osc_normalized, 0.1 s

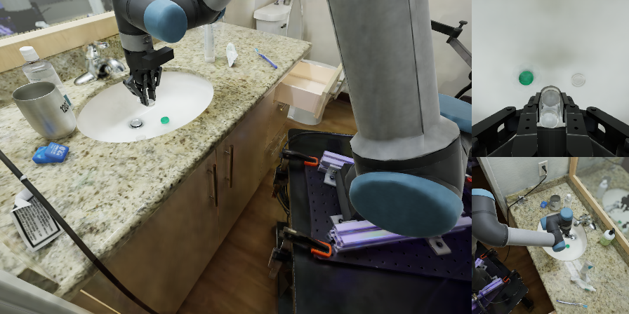R 635 -233 -16, 8 -1 -100, 33 94 2, 23. Camera 297 349 372, 7 -69 -72, -99 -13 4

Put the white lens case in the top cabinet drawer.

[-0.195, -0.153, 0.075, 0.000, 0.000, 0.000, 0.77]
